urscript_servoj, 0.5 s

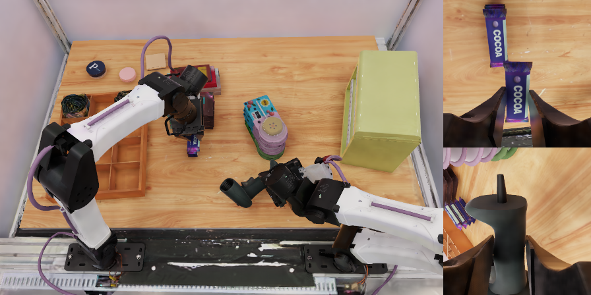R joints 58 56 26 -25 31 108, 186 -114 83, 70 16 -70, -58 -44 -68, 35. L joints -36 101 84 -54 -5 -37, 298 78 125, 32 -12 -94, 1 -99 13, 25. Camera -187 -27 936, 48 3 -88, 1 -100 -3
servoj([1.0194, 0.9739, 0.4574, -0.4339, 0.5454, 1.8764]) # right
rq_move(154) # right
servoj([-0.6344, 1.7548, 1.4612, -0.9389, -0.0945, -0.6442]) # left
rq_move(183) # left

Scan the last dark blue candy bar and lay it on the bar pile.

rq_move(255) # right
servoj([-0.6140, 1.8458, 1.4586, -0.8391, -0.2532, -0.5952]) # left
rq_move(214) # left
